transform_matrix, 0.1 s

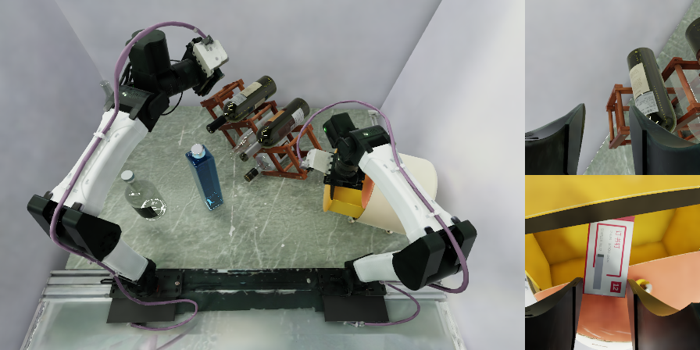R 255 -301 208, 25 -22 -94, 93 -23 30, 38. L 447 90 430, 71 -69 -14, -63 -54 -57, 40. Camera -126 -3 854, 52 -4 -85, -1 -100 4
right matrix: 0.280 0.927 0.248 0.255 0.948 -0.227 -0.223 -0.301 -0.150 0.297 -0.943 0.208; gripper: 0.038
left matrix: -0.316 -0.625 0.714 0.447 -0.490 -0.536 -0.687 0.090 0.812 -0.567 -0.137 0.430; gripper: 0.040

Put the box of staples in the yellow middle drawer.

right matrix: 0.277 0.924 0.264 0.256 0.951 -0.224 -0.214 -0.300 -0.139 0.311 -0.940 0.189; gripper: 0.018
left matrix: -0.314 -0.627 0.713 0.447 -0.491 -0.536 -0.687 0.090 0.813 -0.566 -0.140 0.430
